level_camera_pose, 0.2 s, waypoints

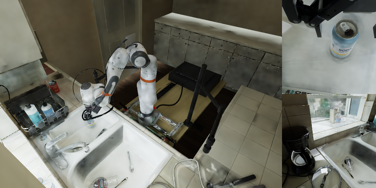R -409 1032 912, -11 99 10, 33 -6 94, 88. Camera 1001, 0 66 75, 100 0 0
R398758478489599510533494594088

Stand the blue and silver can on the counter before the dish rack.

R394761481488599512541494591088
